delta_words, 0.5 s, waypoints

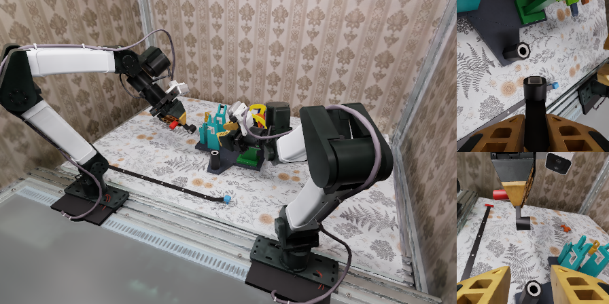R -14 403 674, -82 15 56, 51 -26 82, 32. L -146 400 725, 65 75 -12, 59 -60 -54, 16. Camera 598, 0 58 82, 100 0 0

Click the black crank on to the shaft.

R right 56 up 14 near 12 tipnear 10 cw 5 tipright 1 close 1 L up 21 away 3 ccw 2 tipleft 2 close 16
